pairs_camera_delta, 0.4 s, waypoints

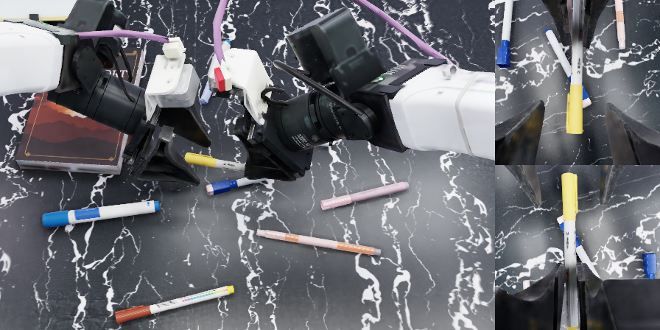R 4 -2 751, -74 23 63, 20 -82 54, 9. L -62 -11 764, 89 38 26, -19 81 -55, 56. Camera 701, 1 -54 -84

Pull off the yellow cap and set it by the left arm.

R: grip=-9 | L: position x=+7 y=+3 z=+2 rotation rx=-0.6 ry=+2.6 rz=-1.7 grip=-50
